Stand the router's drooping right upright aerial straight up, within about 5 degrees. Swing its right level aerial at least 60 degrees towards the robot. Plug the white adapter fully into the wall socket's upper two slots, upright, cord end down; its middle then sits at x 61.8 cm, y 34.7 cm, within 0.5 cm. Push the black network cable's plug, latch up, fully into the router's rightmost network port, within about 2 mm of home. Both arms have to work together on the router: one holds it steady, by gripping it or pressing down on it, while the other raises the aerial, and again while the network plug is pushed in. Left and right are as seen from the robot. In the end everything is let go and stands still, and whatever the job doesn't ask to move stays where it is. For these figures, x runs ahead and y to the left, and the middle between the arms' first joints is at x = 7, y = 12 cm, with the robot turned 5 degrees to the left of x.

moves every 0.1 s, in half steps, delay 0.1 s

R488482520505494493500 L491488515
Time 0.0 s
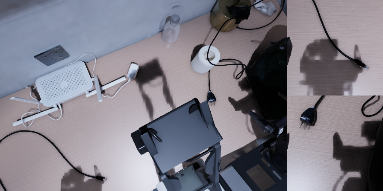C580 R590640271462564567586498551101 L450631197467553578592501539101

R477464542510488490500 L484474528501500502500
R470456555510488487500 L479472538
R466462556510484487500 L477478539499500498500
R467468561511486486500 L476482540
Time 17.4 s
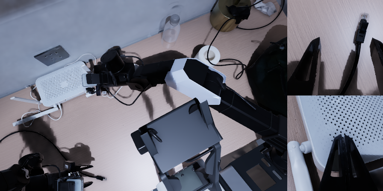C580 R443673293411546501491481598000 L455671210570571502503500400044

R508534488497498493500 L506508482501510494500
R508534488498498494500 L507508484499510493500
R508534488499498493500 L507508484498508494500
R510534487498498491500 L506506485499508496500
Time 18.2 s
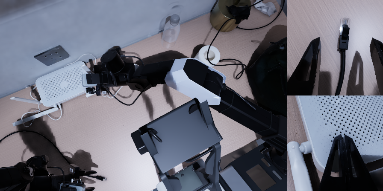C580 R442673293411546501492480598000 L457673205573568494491501400044

R510534487498498491500
R510534487498498491500
R510534487498498491500
R510534487498498491500
R510534487498498491500
R510534487498498491500
R510534487498498491500 L503506500500504500483
R510534487498498491500 L503512500500506500483
R510534487498498491500 L506512501502506499491
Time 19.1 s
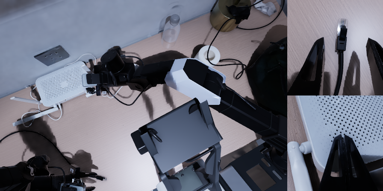C580 R442673293411546502492480598000 L458673205574567492489500401033

R510534487498498491500 L504514502
R510534487498498491500 L504514502500506500500
R510534487498498491500 L503512500500506500500
R510534487498498491500 L503514503502506499500
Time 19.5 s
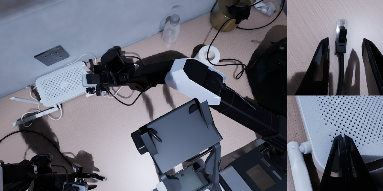C580 R442673293411546502492480598000 L459676204573567489486500401028

R510534487498498491500 L503516503
R510534487498498491500 L503514503501504502500
R510534487498498491500 L501514502
R510534487498498491500 L501514502
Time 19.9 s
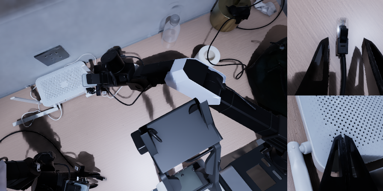C580 R442673293411546502492480598000 L459678205573567488483500401028

R510534487498498491500 L501512502
R510534487498498491500 L501514502
R510534487498498491500 L501516502
R510534487498498491500 L500514500
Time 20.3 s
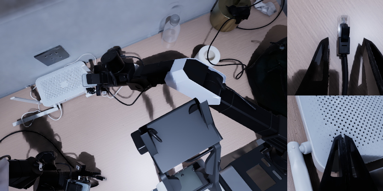C580 R442673293411546502492480598000 L459680205573567487483501402028

R510534487498498491500 L498512501
R510534487497498490500 L498510501
R510534487498498491500 L500510503
R510534487498498491500 L500510503
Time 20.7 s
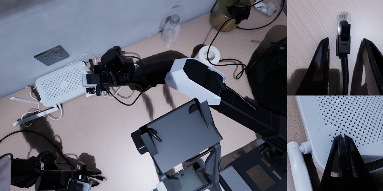C580 R442673293411546502492480598000 L459682205573567487483500402028

R510534487498498491500 L500512503
R510534487498498491500 L500500500
R510534487498498491500
R510534487498498491500
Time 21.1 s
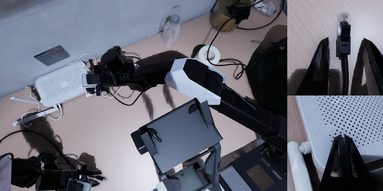C580 R442673293411546502492480598000 L459682205573567487483500401028

R510534487497498490500 L497502503
R510534487497498490500 L498502501500500500472
R510534487498498491500 L498502501500500500472
R510534487498498491500 L500502503500500500486
R510532487498498491500 L500500500500500500490
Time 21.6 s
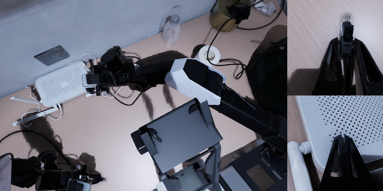C580 R442673293411546502492480598000 L459682205573567487483500402011

R510532487498498491500 L500500500500500500490
R510532487498498491500 L500500500500500500490
R510532487498498491500 L500472503
R508532488498498491500 L500442503500498500490
R510532487497498493500 L496438514498488504490
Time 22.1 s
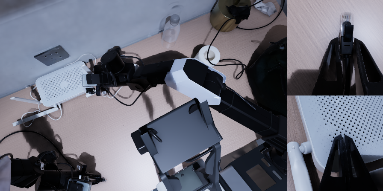C580 R442673293411546502492480598000 L460680204574566486482499402011

R510532487497498493500 L492452525500478510490
R508532488498498491500 L490468532502470512490
R510532487498498491500 L489476534499466511490
R510532487498498491500 L488480536500466513490
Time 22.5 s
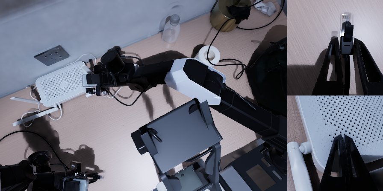C580 R442673293411546502492480598000 L458673209571570497499496400011

R510532487498498491500 L489482537500464513490
R510532487497498490500 L489482537500464513490
R508532488495498491500 L492482538500466513490
R510532487497496493500 L492482538500466513490
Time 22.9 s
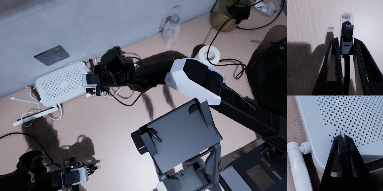C580 R442673293411546502492480598000 L455671217563577513527494404011

R510532487497496493500 L493482536500466513490
R508532488497498493500 L493484536502466512490
R510532487498498491500 L495486538502468509490
R510532487498498491500 L493488536502468509490
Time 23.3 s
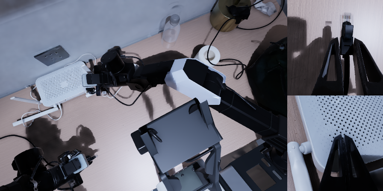C580 R442673293411546502492480598000 L453669224551582527552495415011

R510532487498498491500 L493490536502466509490
R510532487498498491500 L495492535502466506490
R510532487498498491500 L498494535504468505490
R510532487498498491500 L498496535504466505490
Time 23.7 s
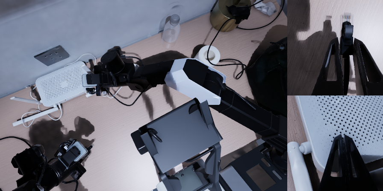C580 R442673293411546502492480598000 L451668232537584539573499432011

R508532488497498490500 L498498535504466502490
R510532487497498490500 L498500535506468501490
R510532487497498493500 L496504534506468501490
R510532487497498493500 L498510532506466498490
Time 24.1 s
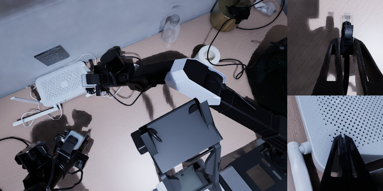C580 R442673293411546502492480598000 L448667241523583551589504454011

R510532487497496493500 L498514532506466498490
R510532487497496493500 L498516530506468498490
R510532487497498493500 L500518531507468497490
R510532487498498491500 L500522531509468495490
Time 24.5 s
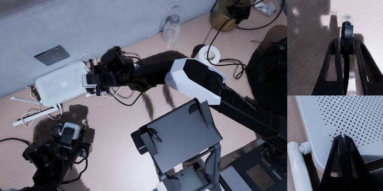C580 R442673293411546502492480598000 L445668249508579561598505480011

R510532487498498491500 L500524531508468494490
R510532487497498490500 L500528528508466494490
R510532487497498490500 L500526531509466495490
R508532488497498493500 L501530530508468494490
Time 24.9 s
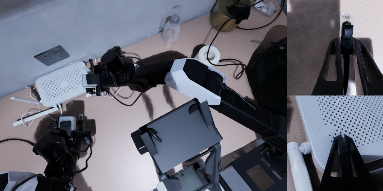C580 R442673293411546502492480598000 L443670256493573568600503508011

R510532487497496493500 L502530532508468494490
R510532487497496493500 L499526534509470495490
R510532487498498491500 L501526536509472495490
R510532487498498491500 L498524532505480496490
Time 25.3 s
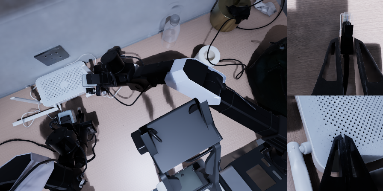C580 R442673293411546502492480598000 L441674263478567570595498532011

R510532487498498491500 L500520528502490499490
R510532487497498490500 L495514522502492499490
R510532487497498490500 L497510513
R510532487497496493500 L499510508
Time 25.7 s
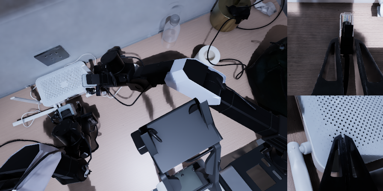C580 R442673293411546502492480598000 L439676269472565570591496540011

R510532487497496493500 L498508510
R510532487497498493500 L494506512
R508532488497498493500 L493506513
R508532488498498491500 L494506512
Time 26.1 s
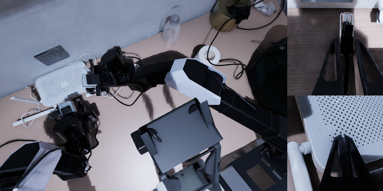C580 R442673293411546502492480598000 L439677271472565570591496540011

R508530488498498491500 L493506511
R508532488497498493500 L494504505
R508532488497498493500 L494504499
R508532488498498491500 L497504497
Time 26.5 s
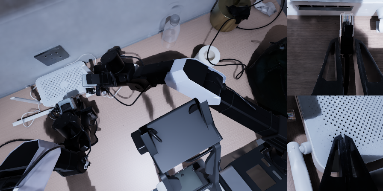C580 R442673293411546502492480598000 L438677273472565570591496540011

R508532488498498491500 L497504497
R508530488497498493500 L497504497
R508532488497498493500 L497504497
R508532488497498493500
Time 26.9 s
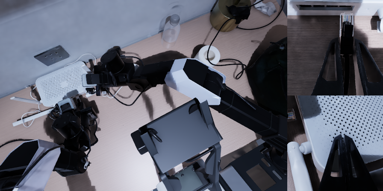C580 R442673293411546502492480598000 L438677273472565570591496540011

R508532488497498493500
R510532490498498491500
R508532488498498491500
R508532488497498493500 L500500503
R508532488497498493500 L498500504
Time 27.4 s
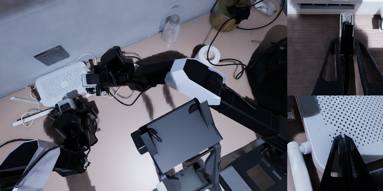C580 R442673293411546502492480598000 L438678273472566570591496540011

R508530488497498493500 L496500508
R510530490497498493500 L496502508
R508532488497498493500 L496502508
R508532488497498493500 L496502508
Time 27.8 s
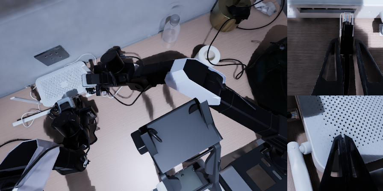C580 R442673293411546502492480598000 L438678274472566570591496540011

R508532488497498493500 L496500508
R510532487498498491500 L495500509
R508532488497498493500 L495500509
R508532488497498493500 L496500511
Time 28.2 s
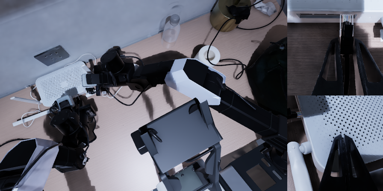C580 R442673293411546502492480598000 L437678275472566570591496540011

R508532488497498493500 L496498511
R508532488497498493500 L493496513
R508530488497498493500 L491496515
R508532488498498491500 L490496519
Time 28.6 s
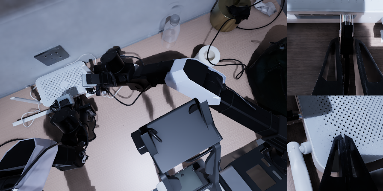C580 R442673293411546502492480598000 L437679276473568569592496540010

R508532488497498493500 L489494522
R510532490497498493500 L486492524506498501490
R508530488498498494500 L487494519
R508532488497498493500 L486494521
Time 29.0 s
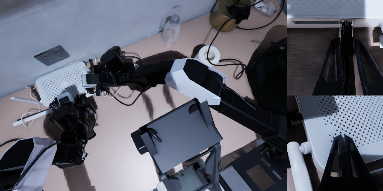C580 R442673293411546502492480598000 L437679277474568568592496539010

R508532488497498493500 L500500500500500500490
R510532490498498491500 L500500500
R508532488498498491500
R510532487497498493500
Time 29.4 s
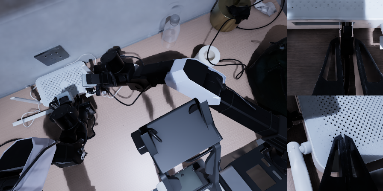C580 R442673293411546502492480598000 L437679277474569568592496539010

R510532490497498493500
R508532488497498493500 L498500504
R508532488497498493500 L498500507
R508532488498498491500 L496500508
R508532488498498491500 L494500512
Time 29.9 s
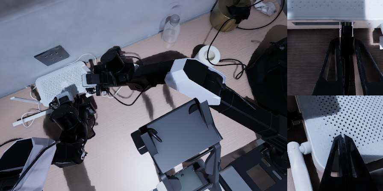C580 R442673293411546502492480598000 L437679277474569568592496539010

R508532488497498493500 L493500513
R508530488497498493500 L493500516
R510532490497498493500 L493500516
R510532487497498493500 L500500500500500500490
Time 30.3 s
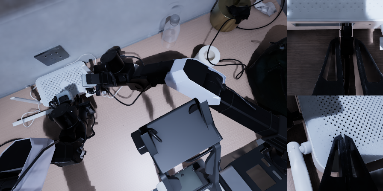C580 R442673293411546502492480598000 L437679277474570567592496539010

R510532490497498493500
R508532488498498491500
R510532487498498491500
R510532487497498493500
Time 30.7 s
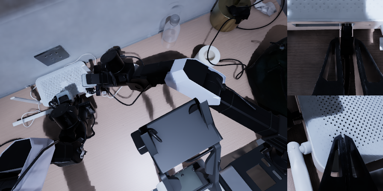C580 R442673293411546502492480598000 L437679277474570567592496539010

R510532490497498493500 L498498504504498502490
R510532490497498493500 L497496505509494505490
R508530488497498493500 L496496508508494504490
R508532488498498491500 L496496511505496503490
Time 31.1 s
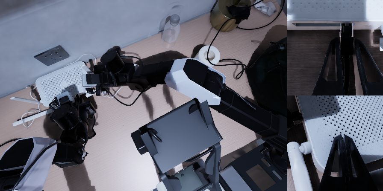C580 R442673293411546502492480598000 L437679278472568568591496540010

R510532490498498491500 L494494512
R510530490497498493500 L494494515
R510532487497498493500 L491494518507500502490
R508532488497498493500 L491494520507500502490
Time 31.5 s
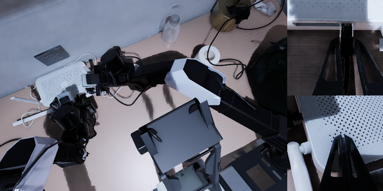C580 R442673293411546502492480598000 L437679278471567568591497541010

R510532490497498493500 L490494519507498502490
R508530488497498493500 L491494518507500502490
R510532487498498491500 L491494518507500502490
R511532488498498491500 L491494518507500502490
R510532490497498493500 L493494516507498502490
R510532487497498493500 L493494516507498502490
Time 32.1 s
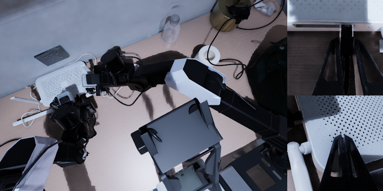C580 R442673293411546502492480598000 L436679278471567568591497541010

R510532487497498493500 L493494516507500502490
R510532490498498491500 L493494516507500502490
R510536487498498491500 L491492518507498502490
R511538486497498493500 L490488519507498502490
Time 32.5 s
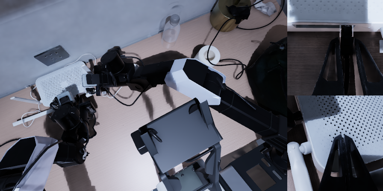C580 R442673293411546502492480598000 L436679278471567569591497541010

R513542484497498493500 L489486522507498502490
R513546481497496490500 L488484523508498504490
R515546483497496490500 L488484520508498504490
R515546483497496490500 L488480523508498504490
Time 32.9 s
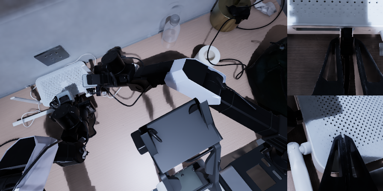C580 R442673293411545503493479598000 L436679279471567569591497541010

R515546483496498488500 L486478524510498502490
R515546483496498488500 L485476525511496504490
R513546481496498488500 L484474528511496504490
R515546483496498488500 L483472529511496504490
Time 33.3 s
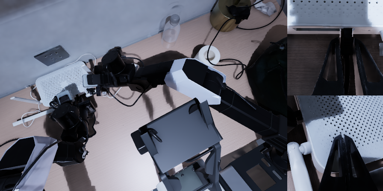C580 R442673293410544503493479598000 L436679279471567568591497541010

R515546480496496488500 L484472528513496503490
R515546480496496488500 L485472525513496503490
R515546480496496488500 L485472525514496504490
R515546480496496488500 L485472525514496504490
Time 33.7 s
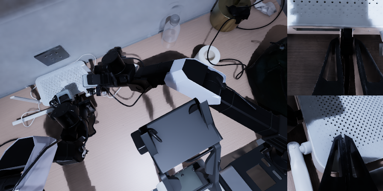C580 R442673293410544503493479597000 L436679279471567568591497541010

R515546480494496487500 L485472525513496503490
R515546480494496487500 L485472525513496503490
R515546480496496488500 L485472525513496503490
R515546480496496488500 L485474525511496504490
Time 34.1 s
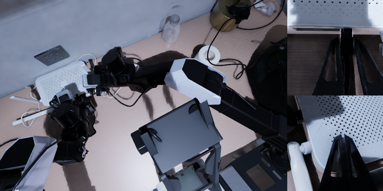C580 R442673293410544503493479597000 L436679279471567568591497541010

R515546480496496488500 L488478520510498502490
R515546480494496487500 L491482515510498502490
R515546480494496487500 L493486511507498502490
R515546480496496488500 L495490507
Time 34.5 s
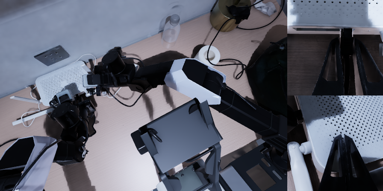C580 R442673293410544503493479597000 L436679279471567568591497541010

R515546480496496488500 L497490505504498502490
R515546480494496487500 L498494501501500502490
R515546480494496487500 L503498497
R515546480496496488500 L503500495499500498490
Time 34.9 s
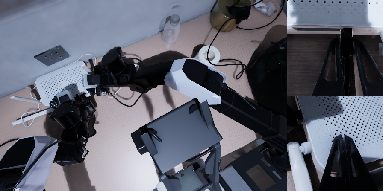C580 R442673293410544503493479597000 L436679279471566569591497541010

R515546480496496488500
R515546480496496488500
R515546480494496487500
R515546480494496487500
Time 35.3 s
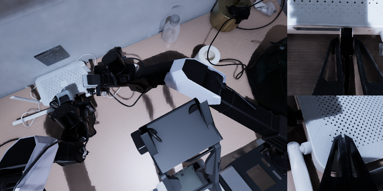C580 R442673293410544503493479597000 L436679279471566569591497542010

R515546480494496487500
R515546480496496488500
R515546480496496488500
R515546480496496488500
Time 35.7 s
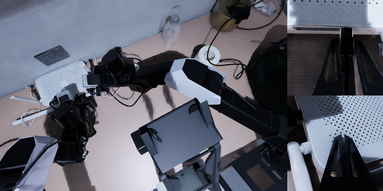C580 R442673293410544503493479597000 L436679279471567569591497542010

R515546480494496487500 L502500499500500500525
R515546480494496487500 L500500500500500500525
R515546480494496487500 L501500502498500501517
R515546480496496488500
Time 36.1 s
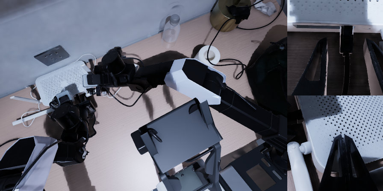C580 R442673293410544503493479597000 L436679278471567568591497542032

R515546480496496488500
R515546480496496488500
R515546480494496487500
R519518485494496487500 L504476492
